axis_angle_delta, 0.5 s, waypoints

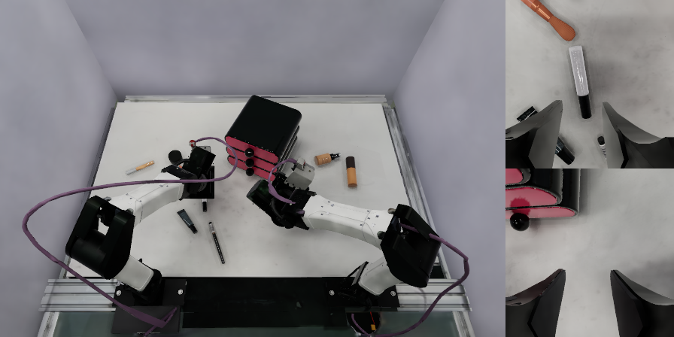R 271 -75 115, 78 -15 -61, -39 -88 -27, 43. L 301 175 64, 48 0 -88, 0 -100 0, 42. Camera -147 7 965, 51 0 -86, 0 -100 0

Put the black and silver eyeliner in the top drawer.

right position: 0.0 -1.6 0.3; rotation: -0.40 -0.44 -0.80 2.0; gripper: 4.3
left position: 0.0 0.3 -0.5; rotation: 0.72 0.06 0.69 1.2; gripper: 4.3
